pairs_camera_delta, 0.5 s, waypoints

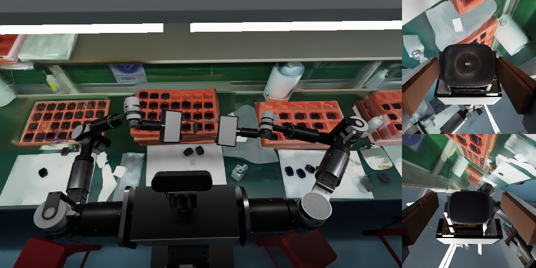R 9 -27 1119, -95 -10 29, -9 99 6, 62. L -39 -30 1101, 76 2 65, 8 -99 -6, 52. Camera 1271, 1 -49 -87

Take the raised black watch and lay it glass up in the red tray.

R: position x=-22 y=-3 z=+0 rotation rx=+0.2 ry=+0.0 rz=+0.0 grip=-1 | L: position x=+0 y=+0 z=+0 grip=-11
